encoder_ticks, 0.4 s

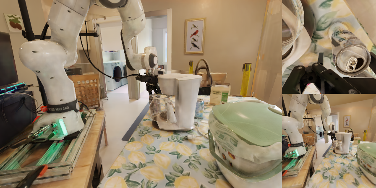R joints -10 32 39 -126 -42 150 36, 480 295 131, 7 4 -100, -43 90 1, 77. Camera 276 -625 426, 11 96 -27, 99 -13 -5
1933,2408,2488,617,1568,3755,2459,77

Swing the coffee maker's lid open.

1931,2402,2491,614,1570,3748,2457,77
